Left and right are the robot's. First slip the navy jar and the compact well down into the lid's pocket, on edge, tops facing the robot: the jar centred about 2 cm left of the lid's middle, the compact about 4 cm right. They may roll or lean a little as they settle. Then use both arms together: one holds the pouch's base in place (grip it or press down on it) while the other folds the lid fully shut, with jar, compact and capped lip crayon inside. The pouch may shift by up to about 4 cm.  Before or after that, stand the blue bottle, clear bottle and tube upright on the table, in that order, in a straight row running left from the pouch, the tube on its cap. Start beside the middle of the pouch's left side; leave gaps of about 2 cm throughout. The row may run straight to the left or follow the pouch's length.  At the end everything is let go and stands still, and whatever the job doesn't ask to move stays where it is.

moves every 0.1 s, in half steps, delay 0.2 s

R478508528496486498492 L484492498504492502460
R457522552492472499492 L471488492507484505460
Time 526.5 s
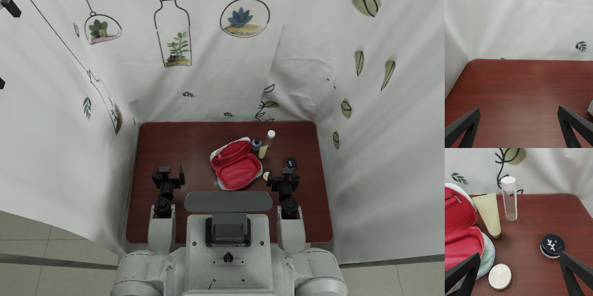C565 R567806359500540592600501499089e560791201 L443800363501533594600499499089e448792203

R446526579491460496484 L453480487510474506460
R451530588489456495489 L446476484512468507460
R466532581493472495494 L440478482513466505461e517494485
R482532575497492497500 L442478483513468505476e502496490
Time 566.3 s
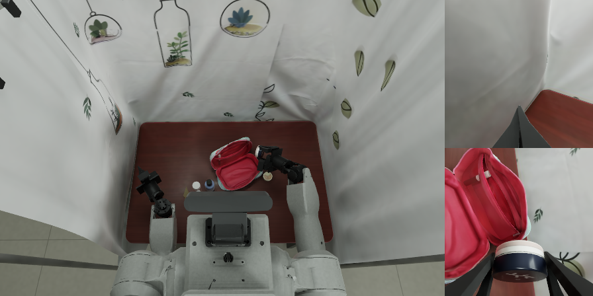C565 R539794378435540565519426565054e583798237 L412785356443507582582504557000e454793204

R439480518475540561490e472504490
R447502508469538554490e474504489
R452522500464536546490e474504489
R454536490461532536490e476502490
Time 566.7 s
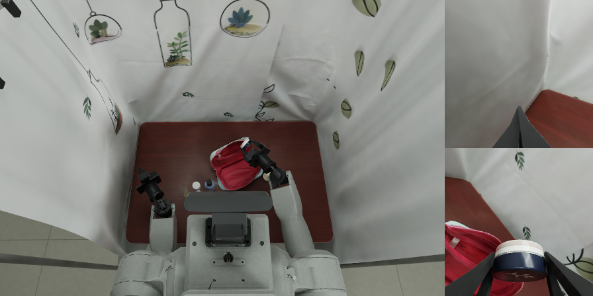C565 R525786383443520580567455559054e578799236 L412785356443507582582504557000e454793204

R456546480461526525490e478502491
R459546474465520518490e482502492
R466542473469514513490e483502493
R473532476477510508490e487500495
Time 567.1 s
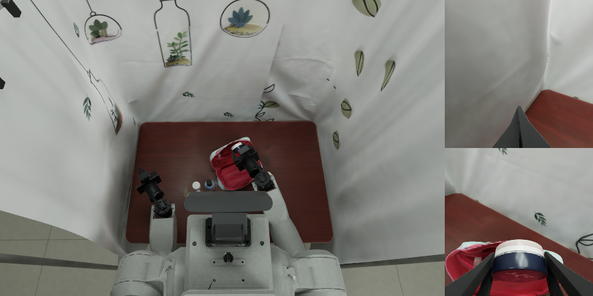C565 R516794381456530585586488549054e574800234 L412785356443507582582504557000e454793204

R483516484487506505490e493500497
R490504492e496500498
R496498498
hold
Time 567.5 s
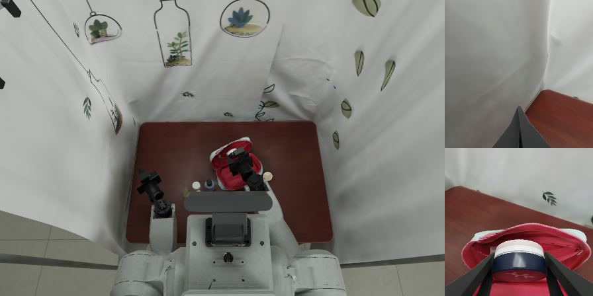C565 R512800377460540582590499544054e572800233 L412785356443507582582504557000e454793204

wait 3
R494500510504500502490
R488504523507500503490
R481508535513502505490
R477514545513502505490
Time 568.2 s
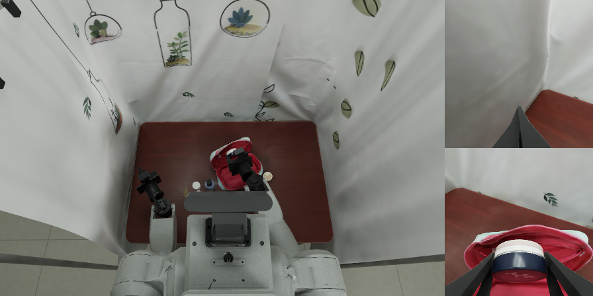C565 R512800378459539582590500544054e572800233 L412785356443507582582504557000e454793204

R482522534507502503490
R490526524
R497530512494500498490
R498530506492500494490
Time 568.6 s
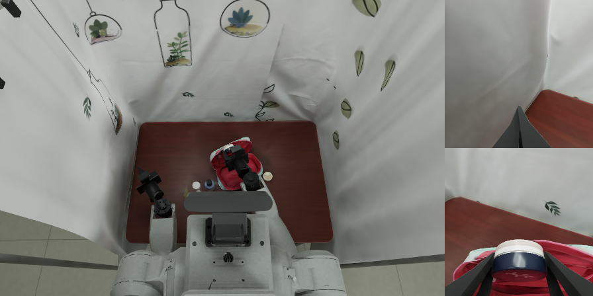C565 R508802385459532585590500543054e568801237 L412785356443507582582504557000e454793204

R498528504488500493490
R497528503488500493490
R498522504490500494490
R498514504493500495490
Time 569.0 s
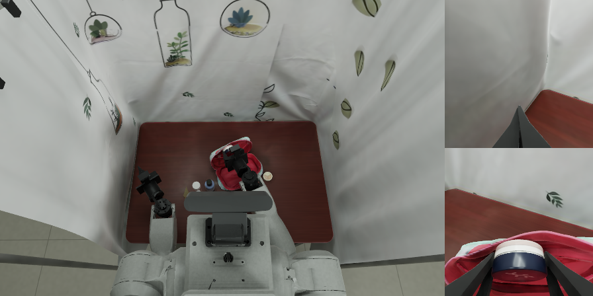C565 R508808385460538583590500543054e567801239 L412785356443507582582504557000e454793204

R498506504
hold
hold
hold
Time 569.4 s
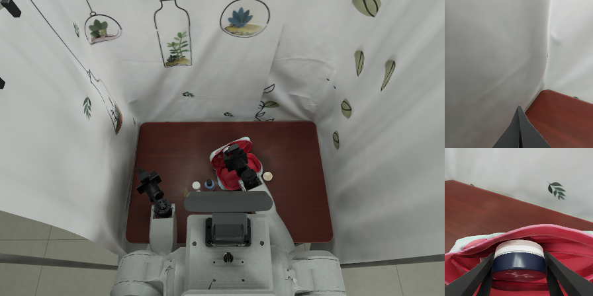C565 R508810386461543581590500543054e567801240 L412785356443507582582504557000e454793204

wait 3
R498500499500500500514
R500500500500500500512
R500500500500500500509
hold
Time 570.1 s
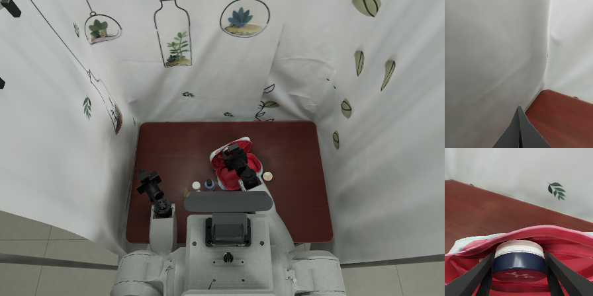C565 R508811386461543582590500543060e567801241 L412785356443507582582504557000e454793204

hold
hold
R503488493
R506478485502498501500
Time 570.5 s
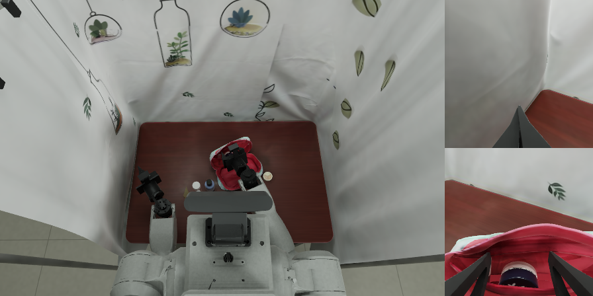C565 R508810386461543582590500543065e567801241 L412785356443507582582504557000e454793204

R513464475504496502500
R518454466505496504500
R527462429515492495483
R529474399523486486483
R520498415516486487492
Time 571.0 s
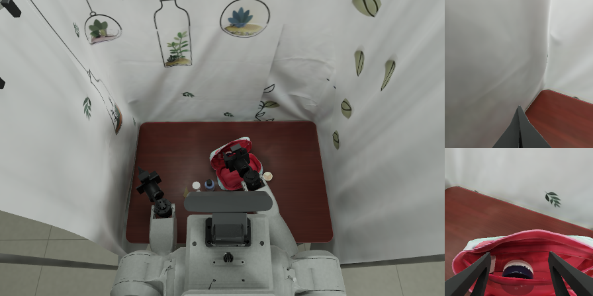C565 R510802382460539583590498545061e571800237 L412785356443507582582504557000e454793204

R525502413514486486485
R528484406524484484485
R524482404523484486485
R519504421512488488495
